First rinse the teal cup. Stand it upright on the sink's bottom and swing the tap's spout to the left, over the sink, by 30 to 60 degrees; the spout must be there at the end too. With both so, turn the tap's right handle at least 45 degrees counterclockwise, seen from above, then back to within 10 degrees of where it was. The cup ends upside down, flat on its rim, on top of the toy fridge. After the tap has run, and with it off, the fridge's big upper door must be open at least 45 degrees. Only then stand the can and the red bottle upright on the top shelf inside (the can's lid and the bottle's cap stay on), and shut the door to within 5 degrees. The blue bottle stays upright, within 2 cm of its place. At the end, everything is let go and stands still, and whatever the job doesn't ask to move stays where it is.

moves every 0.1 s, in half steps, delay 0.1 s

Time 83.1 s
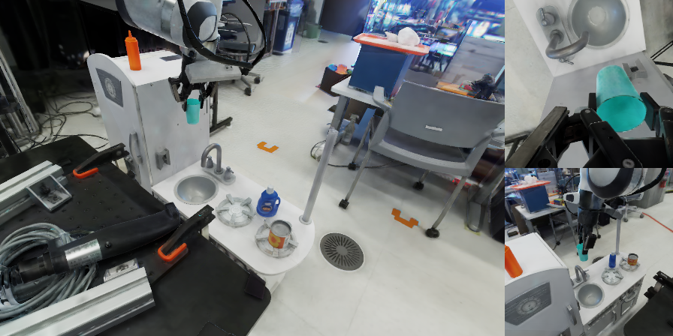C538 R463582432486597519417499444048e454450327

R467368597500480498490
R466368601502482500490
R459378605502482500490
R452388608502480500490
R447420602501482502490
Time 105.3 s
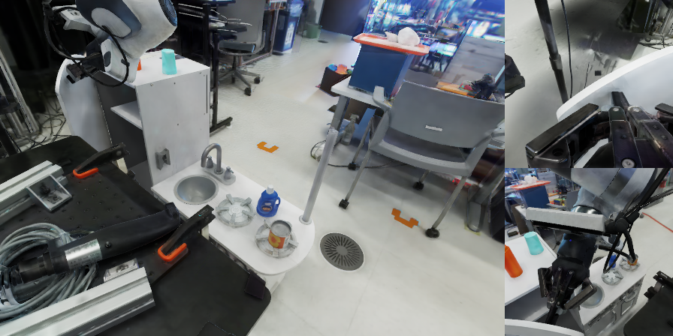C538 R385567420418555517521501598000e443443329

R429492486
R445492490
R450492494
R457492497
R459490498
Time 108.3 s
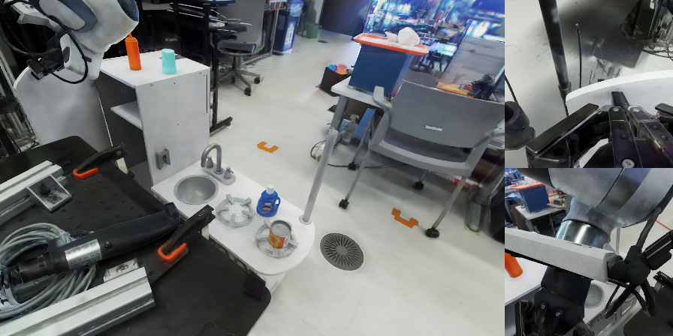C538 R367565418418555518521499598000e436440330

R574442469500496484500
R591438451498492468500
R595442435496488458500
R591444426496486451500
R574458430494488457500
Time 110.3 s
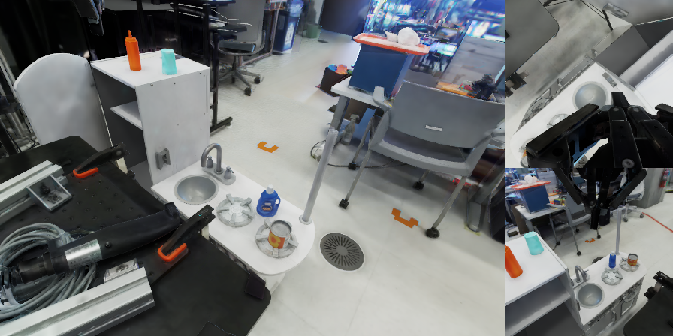C538 R421533406493599514479485597000e411412294

R581480537509478449500
R580476541511478449500
R579476545511476449500
R575478548510474451500
R570482551512474453500
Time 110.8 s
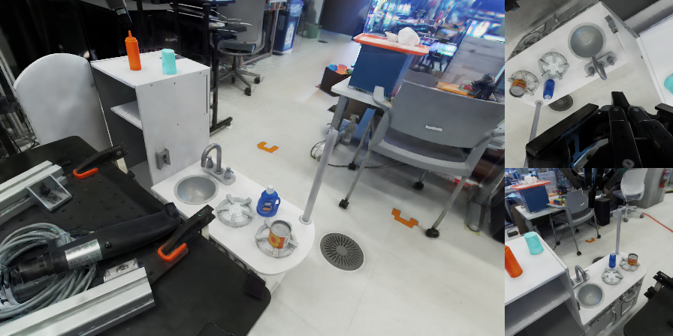C538 R436527411523595520461490592000e411412294

R554492557513472458500
R540504564514468462500
R515522570514464469514
R495534575515462473508
R471550581516458477515
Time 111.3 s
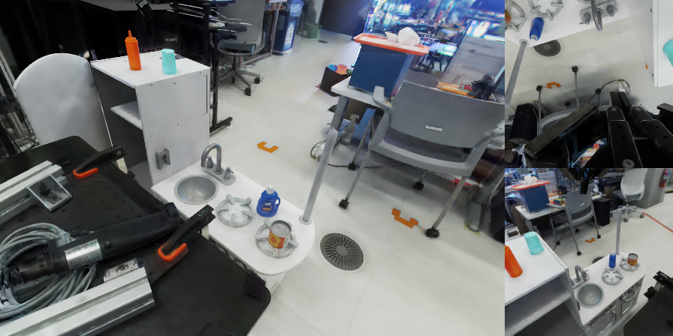C538 R445523419544583534443497582008e414413296

R451558587515454481507
R458552570511466490507
R450556568509466496510
R443558568511464497510
R442558568511464497510
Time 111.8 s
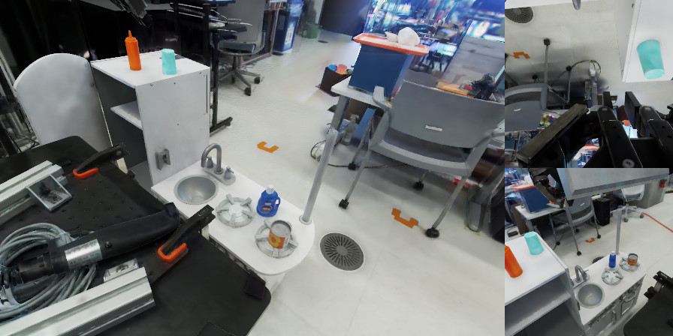C538 R439529429545574550426499568022e418416304

R435566568511462497513
R430568571511460497511
R433566568511460499508
R429570567511460499510
R429570567508460500510
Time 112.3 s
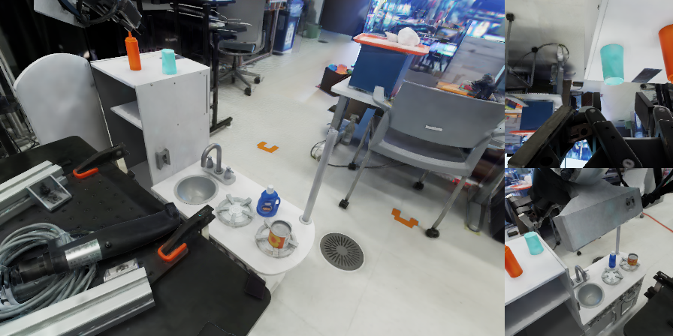C538 R429536439537566565413499550041e422421313

R430566563508462500507
R444556550506470501500
R450550543504474501511
R455544538504476501511
R456540534504478501507
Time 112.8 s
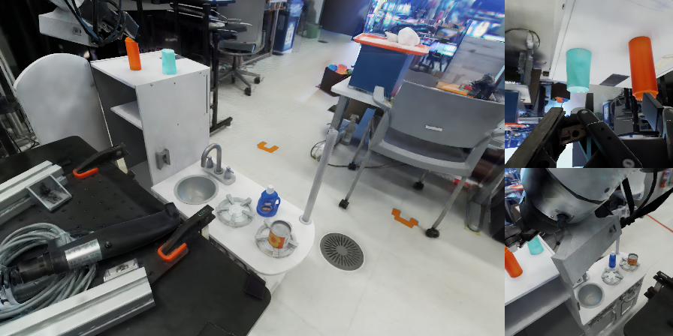C538 R420543447527562574406500534057e426427321

R461540531504480501500
R466538528503482503500
R469536525503484503500
R472534522501486502500e511530530
R474532520501488502500
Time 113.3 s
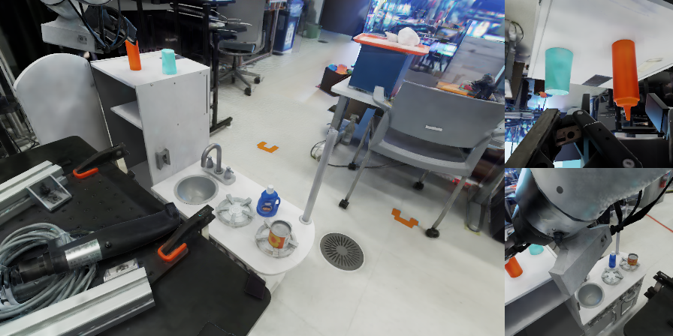C538 R416546451521560577403501526060e427431325

R474532520502486500500
R475530516502488500500
R480528514501490502500
R485526511500492502500
R485524509500494502500
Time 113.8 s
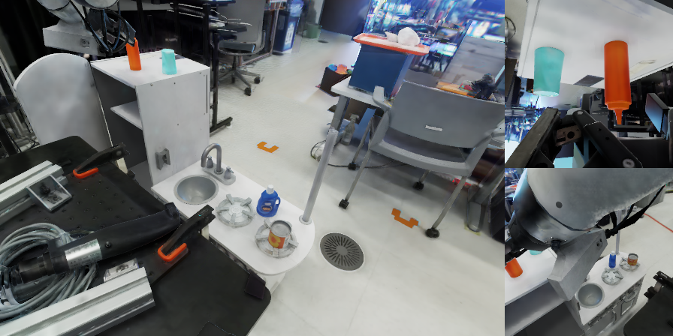C538 R413548453518559579402501522060e428432327

R486524507500494502500
R486524507500494502500
R488522505
R493516504
R497508503
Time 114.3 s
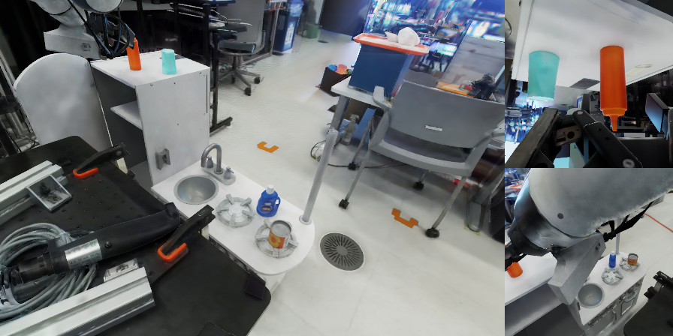C538 R412550453517559579402501520060e428434328

hold
R498496500
R499494498
R499496496
R501496496
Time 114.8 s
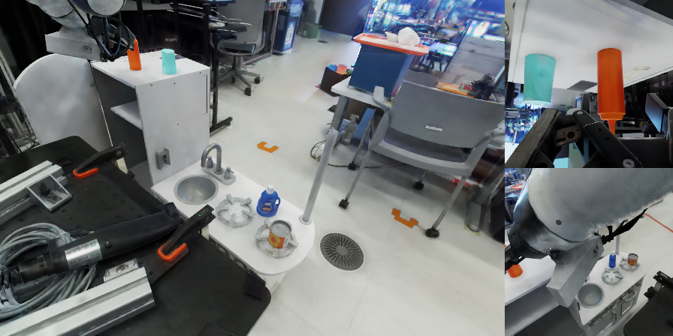C538 R412551454516559579402500519060e429435329

R503496497
R503496497
R503496497
R503496497
R503496497
R504500501
R505504505
R507514520
R508526535
R509538546
R508548550
R506552549
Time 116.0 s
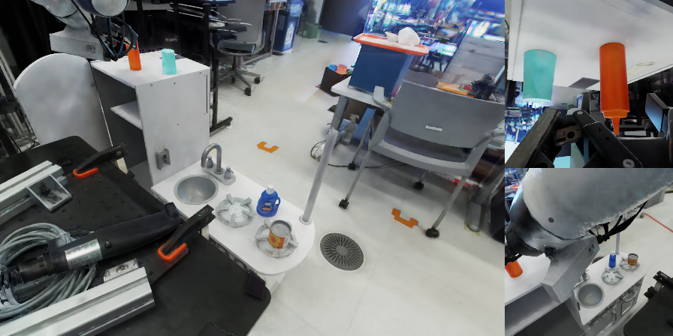C538 R413551457516558580402499521060e430437330

R502546540
R499540535
R498534532
R496532530
R497530528
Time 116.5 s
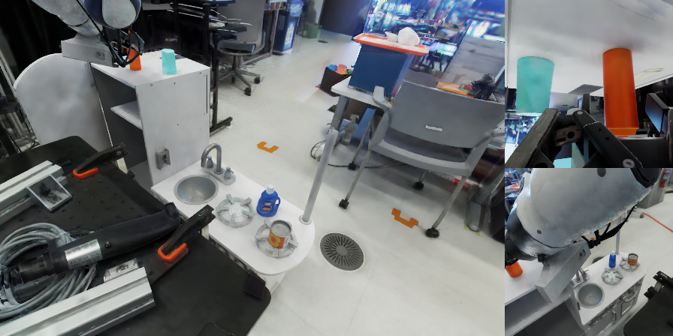C538 R415556463516559579402499521060e432443335

R497532526
R497532526
R498530522
R498526518
R497522514
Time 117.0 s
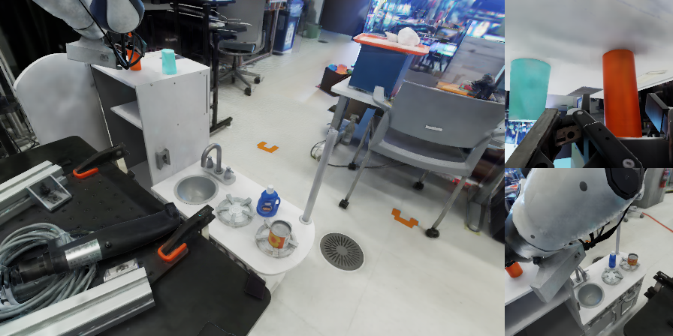C538 R415558466516558580402499521060e432446337

R497520512
R496518509
R496516507
R497512505
R499506504
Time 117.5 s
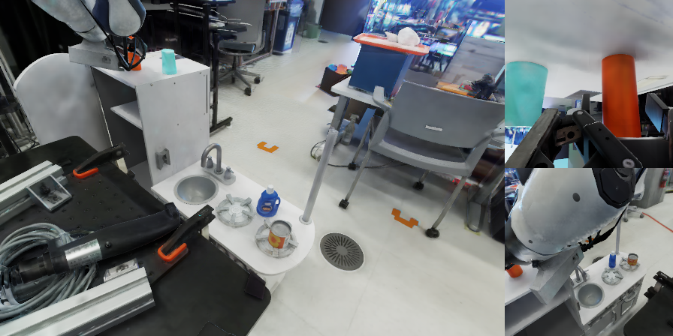C538 R414560467516559579402500519060e432447338

hold
hold
R502498499
hold
R501500496
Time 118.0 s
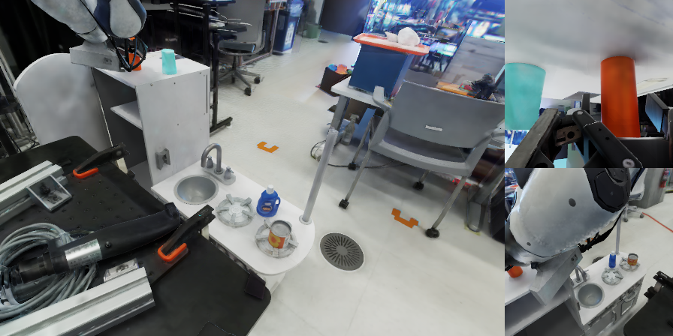C538 R414561468515559579402500519060e431448339

R501500496
R501500496
R501498496
hold
hold
R501498496500500500460
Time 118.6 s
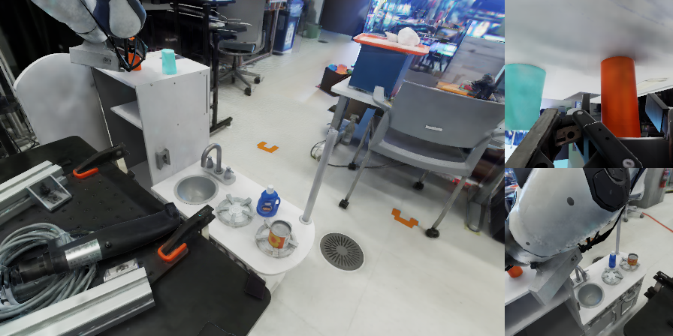C538 R414561468516559579402500519060e431448339

R501498496500500500460
R501498496500500500460
R501498496500500500460
R501498496500500500463
R501500496500500500468
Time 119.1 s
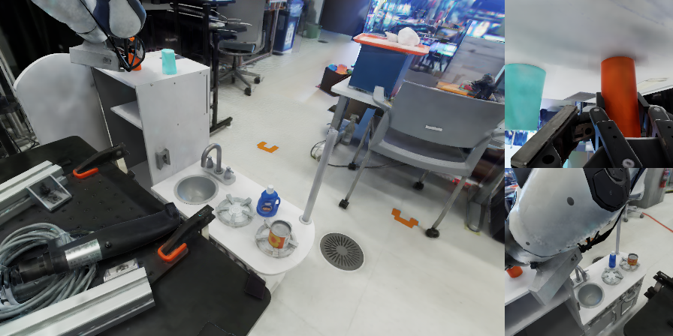C538 R414561468516559579402500519033e432448339

R501500496500500500468
R501500496500500500468
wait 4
R500492498
R499486498
R495468495
R492452492
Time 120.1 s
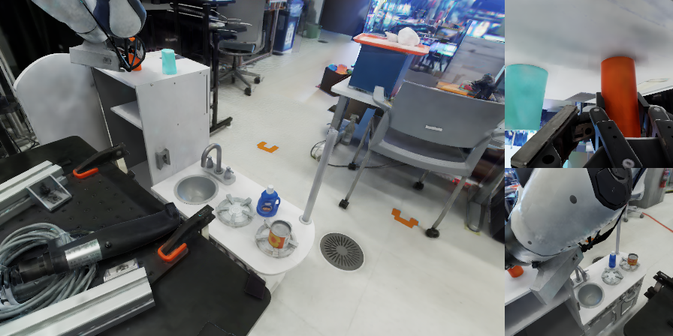C538 R415560467516559579402500519033e432448338

R477458467502496500490
R464470446502492500490
R460484432500490500490
R456494423502490500490
R456496423504490499490
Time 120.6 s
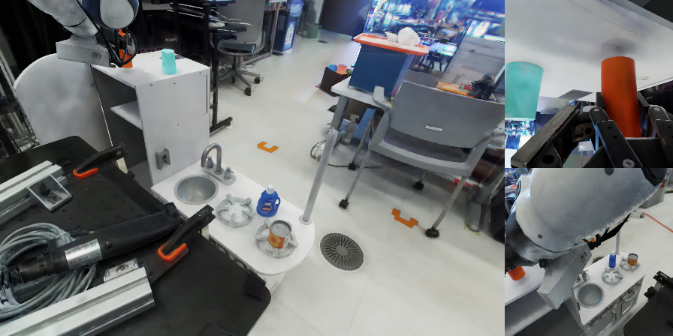C538 R410557459512561578401500515033e431442334

R454496420506490500490
R467490444507494498490e507470471
R468492447509494498490e509474471
R466496446508494500490
R465502444508492500490
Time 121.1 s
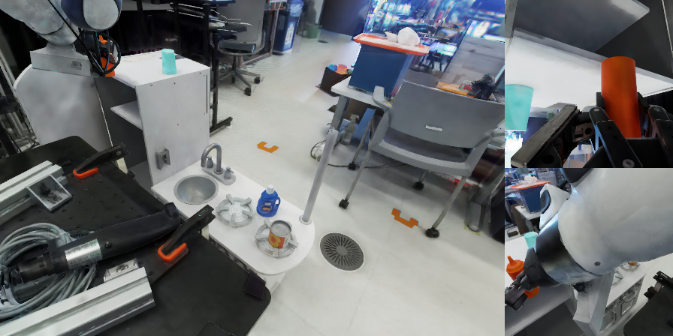C538 R402560445506562578400500508033e431437330

R464520454508494500490
R466534464510498501490
R477552494510502501490
R485568519510506502490e528564544
R488574538508506502490e534580554
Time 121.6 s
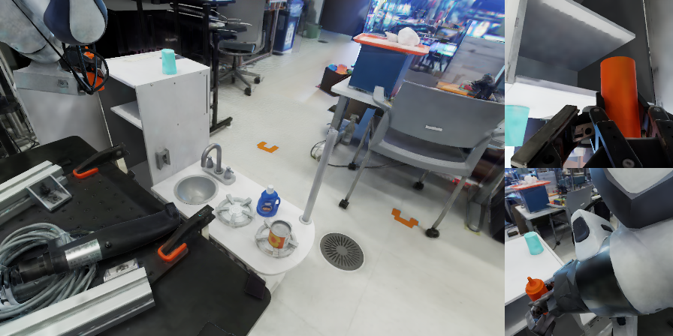C538 R397567434505561579400501506033e433437329

R490576547507506504490
R492568556505506503490
R493556558506504501490
R496546557506504501490
R497538553506502500490
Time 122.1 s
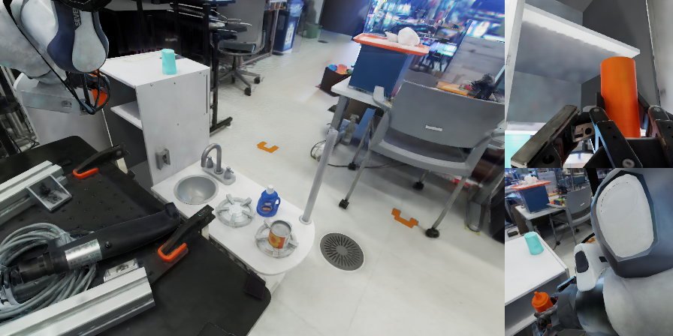C538 R397579436508561579401500510033e437446335

R496532548506502500490
R494528546506502500490
R493526544507502498490
R493526544507500498490
R494526542507500498490
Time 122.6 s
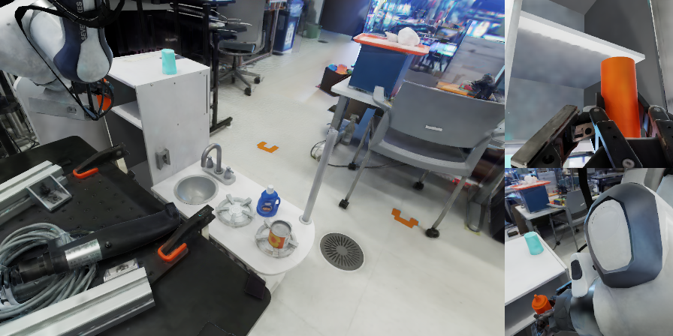C538 R398583438509561578401500512033e438451338

R494522540506500500490
R495516538506500500490
R495512536507500498490
R494508533507500498490
R494508533507498498490
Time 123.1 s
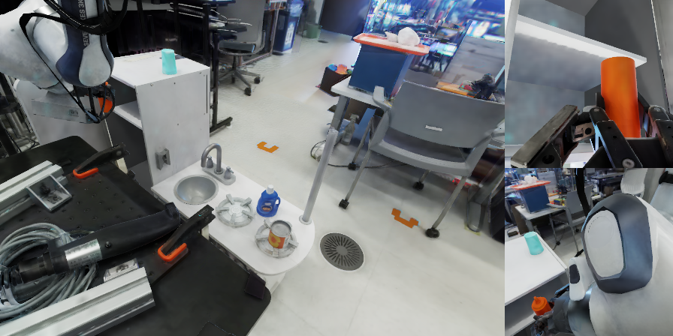C538 R398585440510561578401499513033e438453339

R494508532507498498490
R493508527
R495508519
R496506509
R499500504
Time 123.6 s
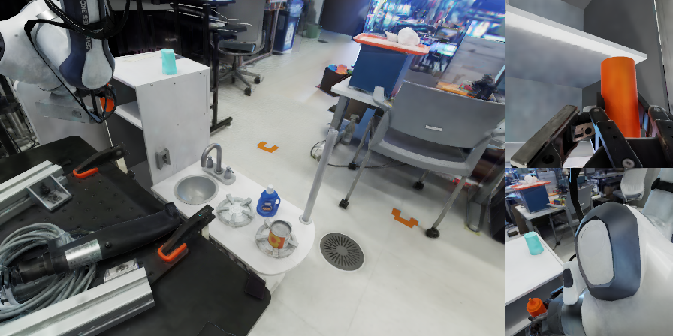C538 R397586443510559580401500512033e437455341

hold
R502494499
R503494497
R503496497
R501496496
R501496496
R501496496
R501496496
R501496496
R500502500
R499510506
R495532519500502500490
R491554535
R486574556
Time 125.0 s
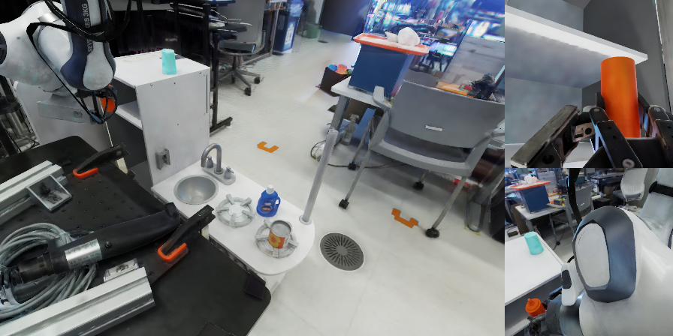C538 R397587445510559580401500512033e437458342

R480588571500504502490
R481576559
R487562569
R492546572e472570530
R498532565e471554524
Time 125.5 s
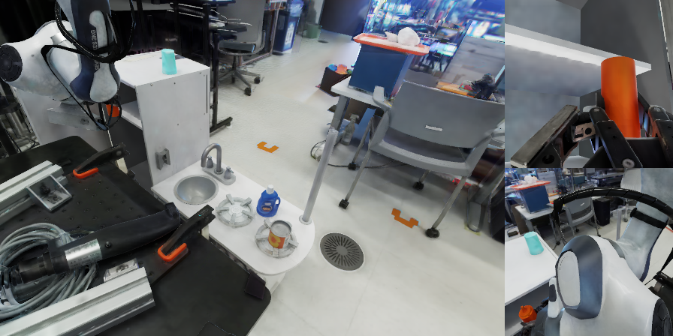C538 R396596454511558581401499514033e434468347

R498524564
R496520555
R496520548
R496522540
R496526532
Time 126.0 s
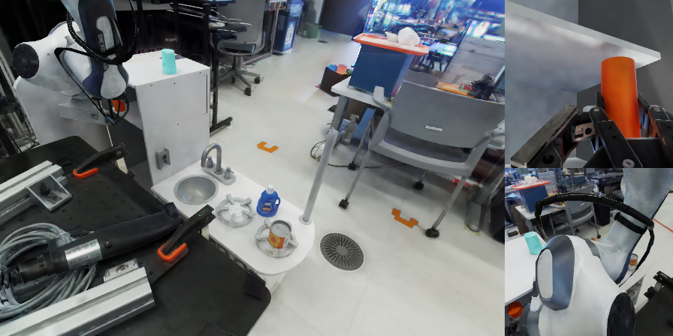C538 R397596464511557582401500514033e431473350

R496530526
R497532522
R497534522e476534513
R497534522e474534514
R497532522
